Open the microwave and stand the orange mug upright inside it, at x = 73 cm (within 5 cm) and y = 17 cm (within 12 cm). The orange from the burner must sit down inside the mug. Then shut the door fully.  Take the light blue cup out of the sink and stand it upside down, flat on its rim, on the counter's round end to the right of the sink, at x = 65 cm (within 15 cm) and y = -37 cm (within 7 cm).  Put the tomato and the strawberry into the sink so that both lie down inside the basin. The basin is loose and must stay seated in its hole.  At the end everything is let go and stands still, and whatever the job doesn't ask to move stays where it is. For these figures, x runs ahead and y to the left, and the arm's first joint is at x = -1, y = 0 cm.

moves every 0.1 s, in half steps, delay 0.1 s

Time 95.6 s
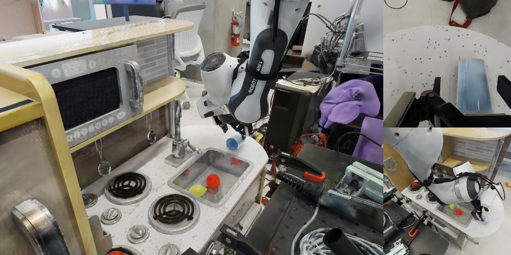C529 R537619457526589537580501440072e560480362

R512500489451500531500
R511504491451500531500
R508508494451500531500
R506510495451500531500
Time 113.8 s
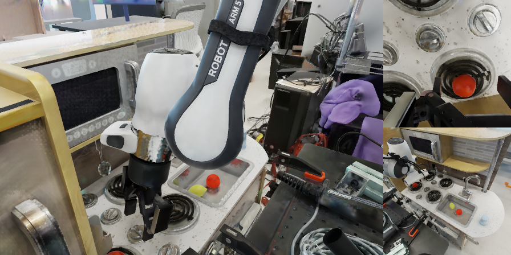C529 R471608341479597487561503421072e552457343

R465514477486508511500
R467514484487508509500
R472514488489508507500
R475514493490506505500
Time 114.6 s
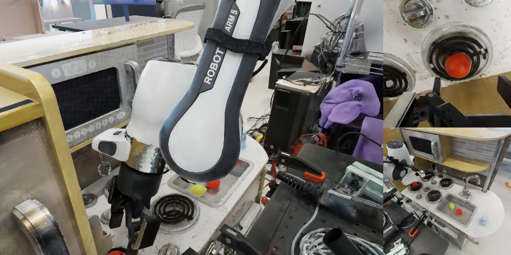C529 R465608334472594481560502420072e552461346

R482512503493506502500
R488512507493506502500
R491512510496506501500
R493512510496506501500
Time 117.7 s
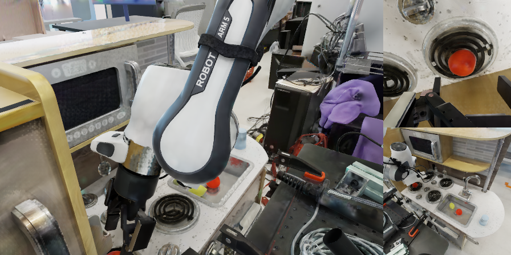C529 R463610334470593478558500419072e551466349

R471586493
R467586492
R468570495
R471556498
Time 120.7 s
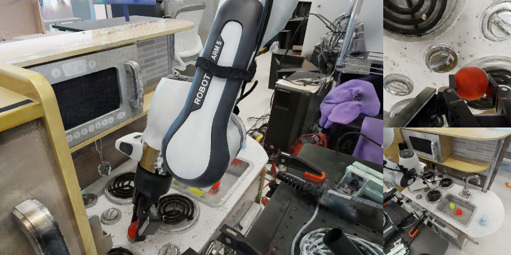C529 R470619351473595487534497406039e550468349

R582478560496538486490
R579480557496536486490
R581480558496538484490
R583480556496538484490
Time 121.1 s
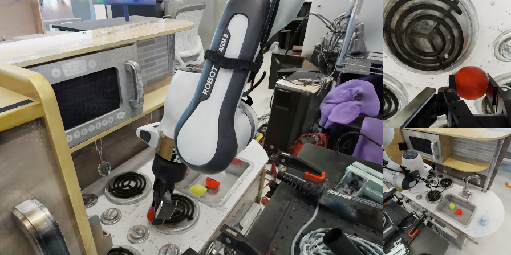C529 R479618362476597492517496402039e552465350

R579480551496536484490
R581480551496536484490
R581480551494538484490
R577482548494536484490
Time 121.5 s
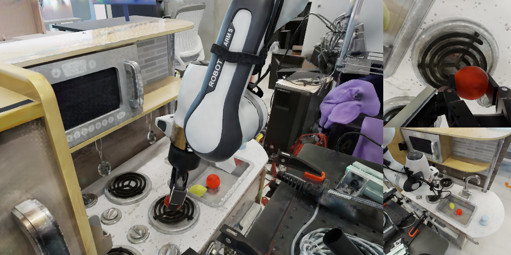C529 R488618373480598497499496400039e554462350

R579482549494538484490
R579482551494538484490
R576484548494536484490
R575484550494538484490
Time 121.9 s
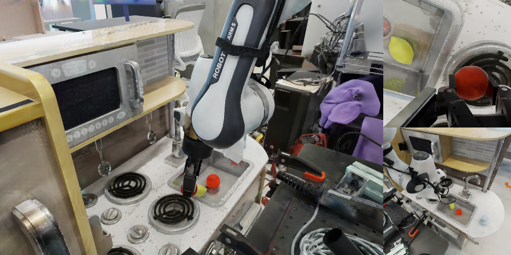C529 R498618383486599500480497402039e556460350

R572486551494540484490
R565486549496538486490
R564492552496536486490
R564498552494538486490
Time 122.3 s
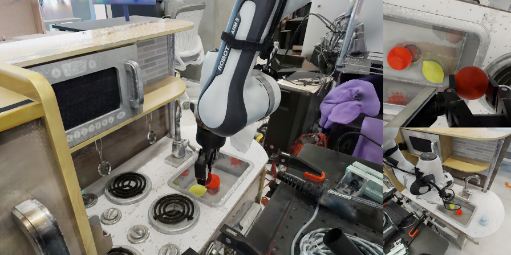C529 R508617393492600502462498407039e557459350

R556500544494532486490
R547524537495528488490e490520505
R541550531495524490490
R526552516494518492490
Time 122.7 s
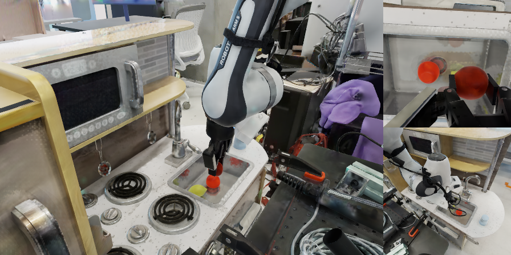C529 R517618403498600502448501415039e557461352

R519574508495510494490
R514584502495506496490
R508580500495506496490
R506578502496506499490
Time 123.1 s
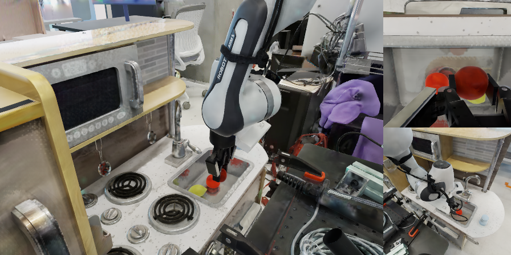C529 R519626404500600501446501416039e555466354

R503570503
R503560503
R504548501
R504540501
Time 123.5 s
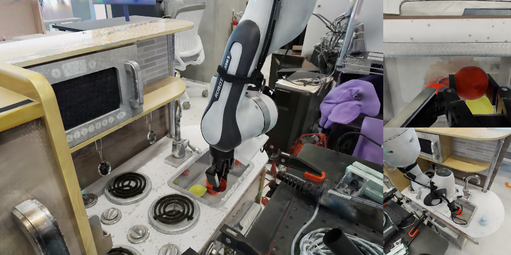C529 R520635405501600501445501416039e553474356

R504534499
R502530499
R503530497
R505528497
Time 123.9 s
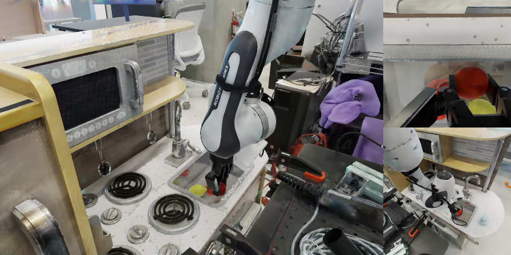C529 R519639405501600501445501416039e553478357

R506528495
R506528495
R506522495
R506516495
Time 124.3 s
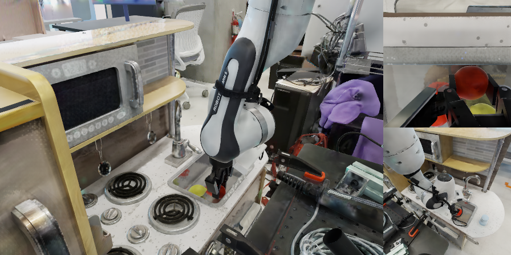C529 R519642405501600501445501416039e552481357

R506512495498504501519
R506508495498504501519
R504506495498504501519
R502504494498504501513
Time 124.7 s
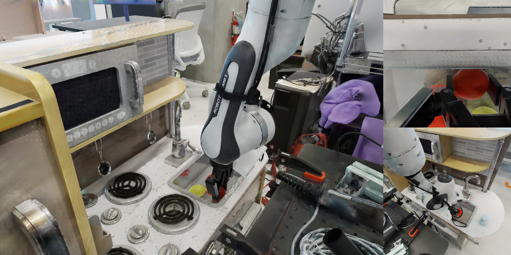C529 R520643405501600501445501417049e552482358

R497502495
R497502495
R497500497
hold
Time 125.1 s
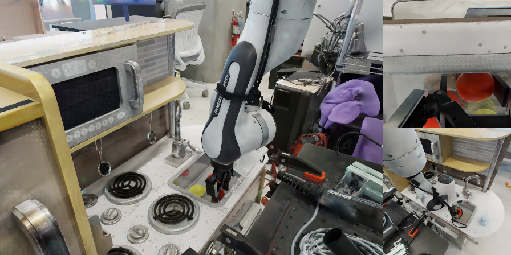C529 R520644405500600500443500418058e553482358

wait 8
R500482500
R500466500
R502424499
R506386495
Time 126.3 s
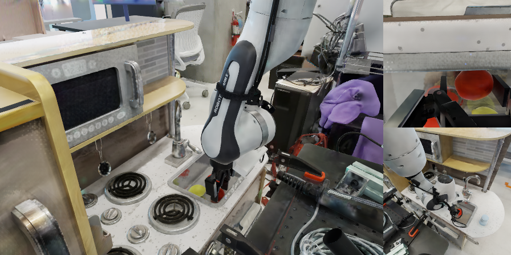C529 R519643406500600501443500418058e553481358

R523354478499498498510
R543336461497498497510
R549372456495498494522
R565374444495498494514
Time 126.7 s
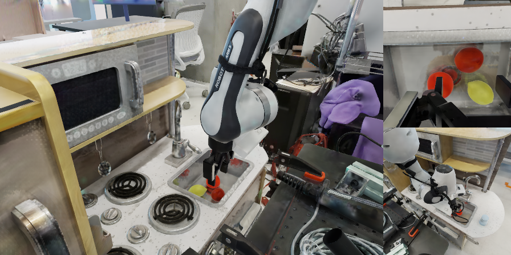C529 R518627407498600502443501418069e556469355

R575374439495498494513
R572386440495498494510
R564394446495496496505
R548422458497496497500
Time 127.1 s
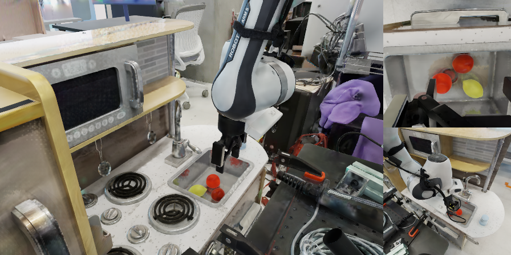C529 R525613402499600502442500419086e561455350

R537448467497494497500
R528470475497494497500
R523482480497494497500
R519486485497494497500
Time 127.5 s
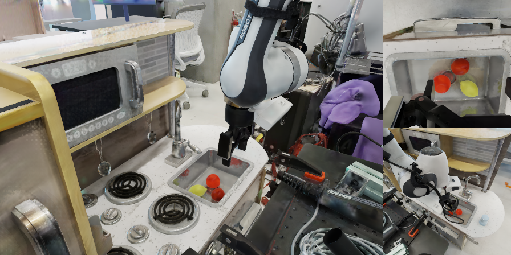C529 R528606399499600501442500419088e564448346

R517486486497494497500
R514484489
R510486495
R507490498
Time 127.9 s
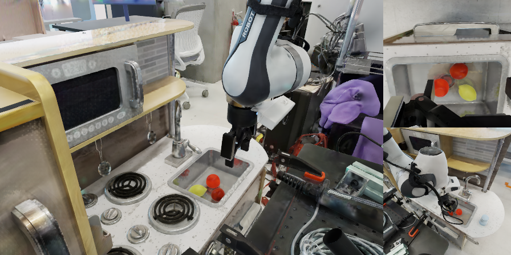C529 R529605397500600500443500417088e565447346

R504496499
hold
hold
R499504502
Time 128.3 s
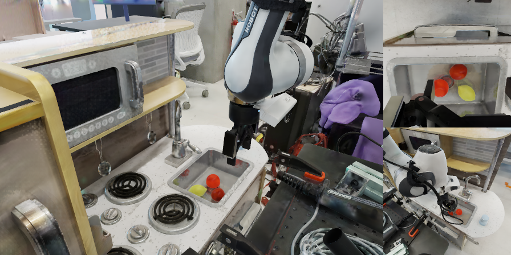C529 R530604397500600499444500417088e566445345

R497504503
R497504503
R497504503
R497504503
R497504503
R497504503
R497504503
R497504503
R497504503
R497504503
R497504503
R497502503
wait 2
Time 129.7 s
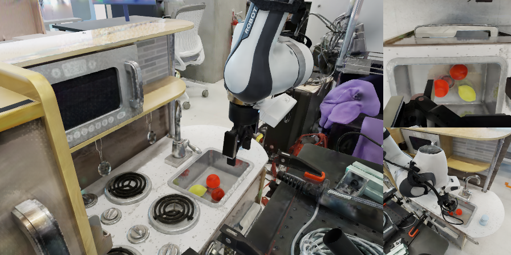C529 R530604397500600499444500417088e566446345

hold
hold
hold
hold
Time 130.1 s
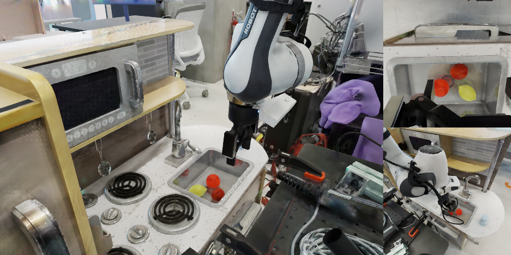C529 R530604398500600500444500417088e566446345

hold
hold
hold
hold
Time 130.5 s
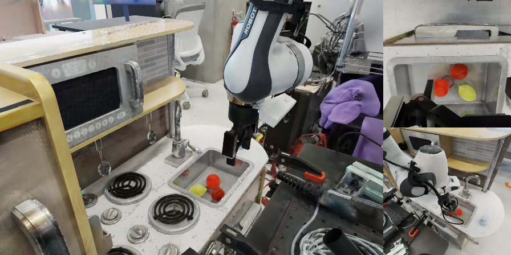C529 R530604397500600500444500417088e566446345

hold
hold
hold
hold
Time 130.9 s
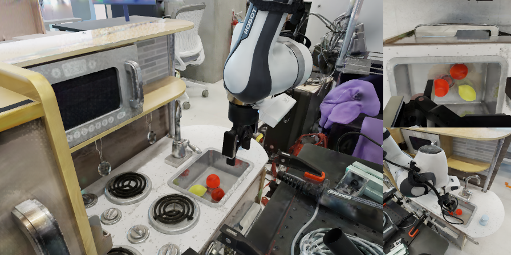C529 R530604397500600500444500417088e566446345

done
